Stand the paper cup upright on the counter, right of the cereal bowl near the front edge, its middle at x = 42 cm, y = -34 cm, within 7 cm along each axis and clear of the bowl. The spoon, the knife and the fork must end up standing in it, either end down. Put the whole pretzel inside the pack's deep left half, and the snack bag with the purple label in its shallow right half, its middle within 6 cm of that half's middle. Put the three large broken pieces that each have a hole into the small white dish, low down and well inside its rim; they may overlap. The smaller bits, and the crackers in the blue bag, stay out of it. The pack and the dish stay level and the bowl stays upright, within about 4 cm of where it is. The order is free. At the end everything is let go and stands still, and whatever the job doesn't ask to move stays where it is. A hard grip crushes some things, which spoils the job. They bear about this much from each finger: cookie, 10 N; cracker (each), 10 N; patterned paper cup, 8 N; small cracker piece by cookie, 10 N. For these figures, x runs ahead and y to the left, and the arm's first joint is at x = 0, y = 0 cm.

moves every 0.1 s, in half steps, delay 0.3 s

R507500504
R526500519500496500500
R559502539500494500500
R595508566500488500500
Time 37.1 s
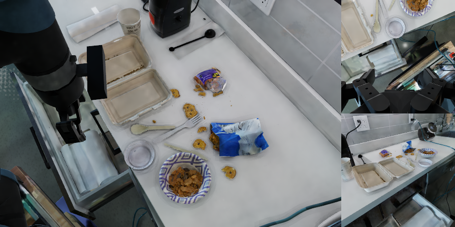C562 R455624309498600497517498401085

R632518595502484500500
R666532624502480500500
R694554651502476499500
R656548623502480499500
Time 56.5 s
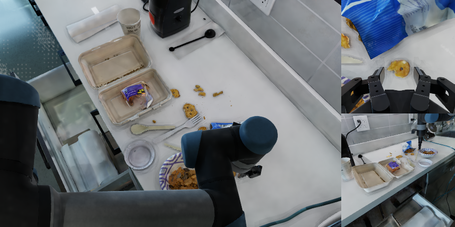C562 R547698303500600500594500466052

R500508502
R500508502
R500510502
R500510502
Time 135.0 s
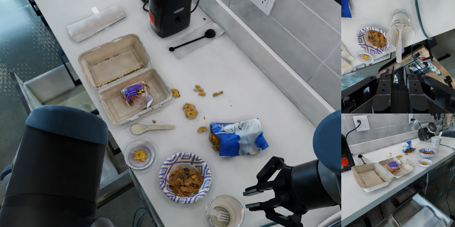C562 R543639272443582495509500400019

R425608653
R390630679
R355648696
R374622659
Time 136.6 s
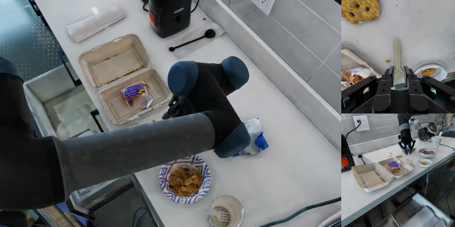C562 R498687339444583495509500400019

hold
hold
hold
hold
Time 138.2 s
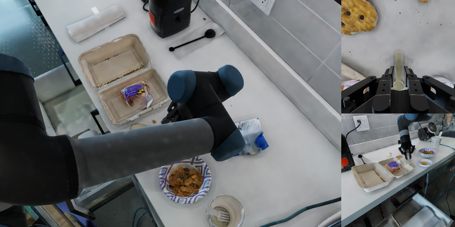C562 R497697340443582494511500401019

hold
hold
hold
hold
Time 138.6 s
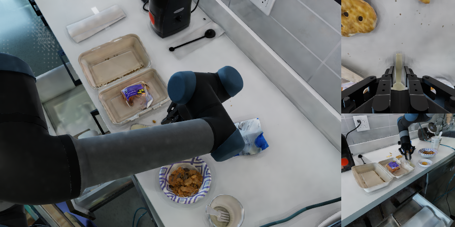C562 R497698340443582493511500401019

R500496500
R500496500
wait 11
R500500500500500500482
R500500500500500500482
R500500500500500500482
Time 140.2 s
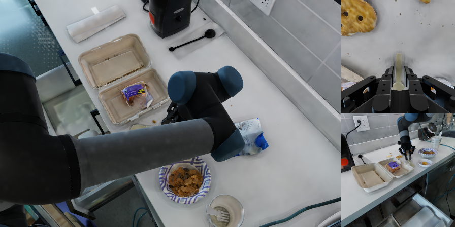C562 R497698340443582493511500401019

R500500500
R500500500500500500491
R500502500500500500490
R500502500500500500490
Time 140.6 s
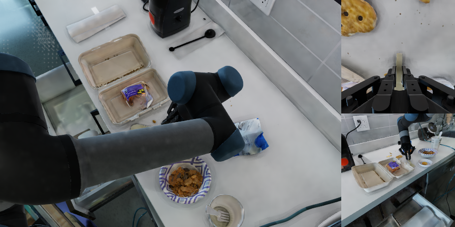C562 R497698340443582493511500401010

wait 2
R500500500
R500500500
R506486493
R510470486
R525444463
R539422441
R551410424500502484490
R560404411501504469490
R566402405500506455490
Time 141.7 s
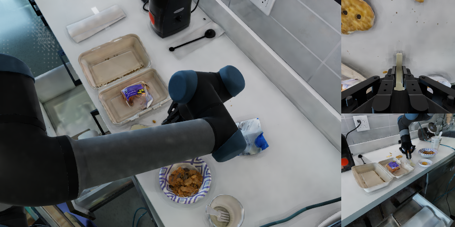C562 R498696338443582493511500401010

R569404399501508445490
R570406397500510440490
R570406395498510438490
R571408393498512438490
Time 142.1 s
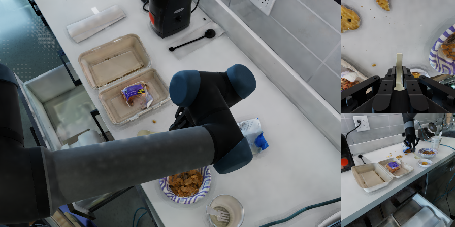C562 R505685328451587494510499400010

R569408393498512438490
R569408391498512438490
R569408391498512438490
R571410391498510438490
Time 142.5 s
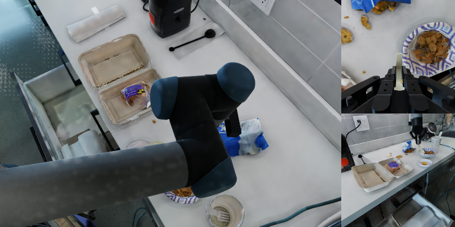C562 R513673316475597496505497400010

R571410391498510438490
R571410391499510436490
R571410391499510436490
R569410391499512436490
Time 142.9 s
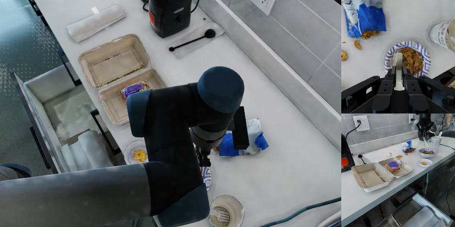C562 R522663304500600496499496400010

R570410389498512438490
R570410389498512438490
R570410389498512438490
R570410389496510437490
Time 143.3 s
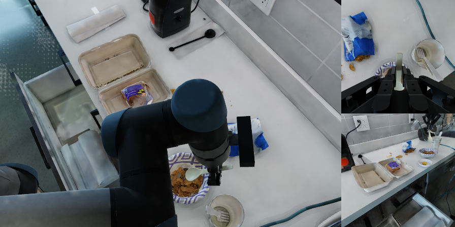C562 R530653293524597495495497400010

R570410389496510437490
R551432415497508452490
R533452440498506467490
R517474465498504481490
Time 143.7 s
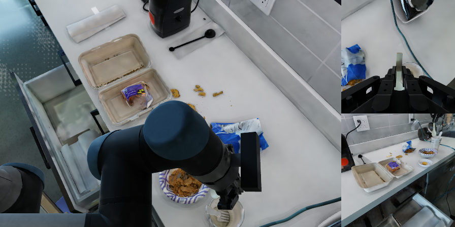C562 R540641278551586493488499401010

R509488481500502492490
R504494491
R501498494
hold
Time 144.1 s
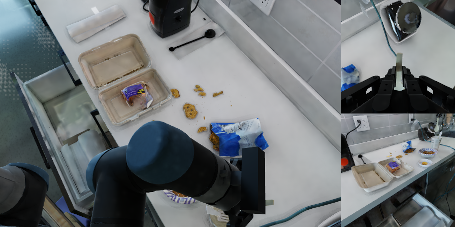C562 R544634270563577491486500401010

hold
hold
hold
hold
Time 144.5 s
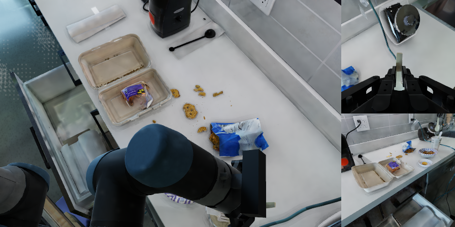C562 R545634269565576491485500401010

R501520502
R508568502
R512626501
R508676502
R500696502
R491674502
R489626502
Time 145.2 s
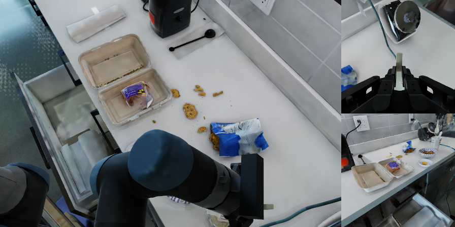C562 R545638269565576491485500401010

R491578502
R495544503
R498522501
R500514502
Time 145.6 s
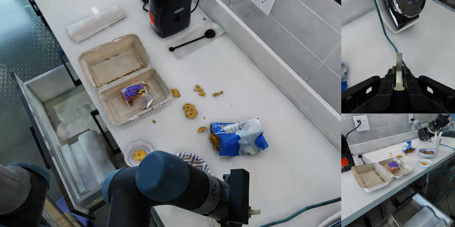C562 R546659269565576491485500401010

R500508502
R500506502
hold
hold
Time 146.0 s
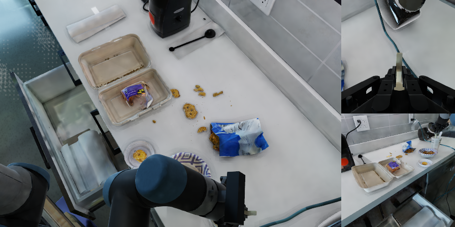C562 R545664269565576491485500401010

hold
hold
hold
R500498500500500500514
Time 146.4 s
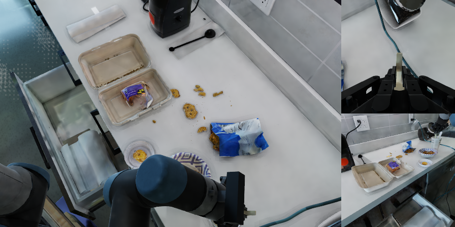C562 R545665269564576491485500401010

R500498500500500500514
R500498500500500500514
R502498500500500500514
R502498499500500500511
hold
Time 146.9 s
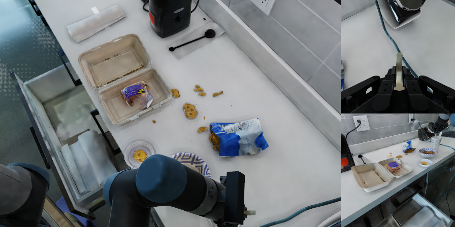C562 R545665269564576491485500401012

hold
hold
hold
hold
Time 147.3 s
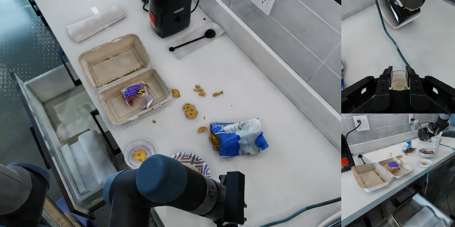C562 R545665269564576491485500401024

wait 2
R489490502
R479478503
R462456505
R445436507
R451432509
R461432507
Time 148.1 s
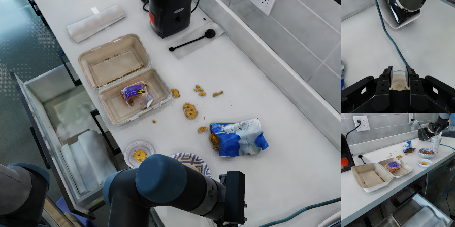C562 R544663269564576491485500401024

R472424506499492514522
R483412504499486531522
R489400504500480545522
R489392504500476553522
